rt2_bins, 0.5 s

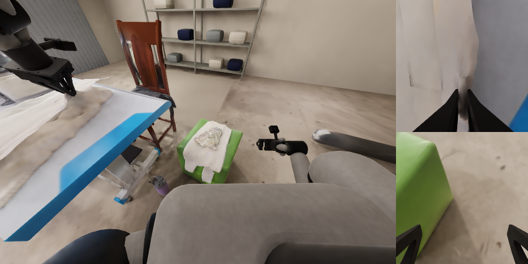R 498 -371 -291, 67 1 -74, 0 -100 -1, 89. L 394 458 114, 28 15 -95, -4 -98 -17, 9. Base. Camera 62 61 277, 69 -1 -72, -1 -100 0

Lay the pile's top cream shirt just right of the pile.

0 128 128 128 128 128 128 3 115 79 114 115 126 108 255 128 128 128
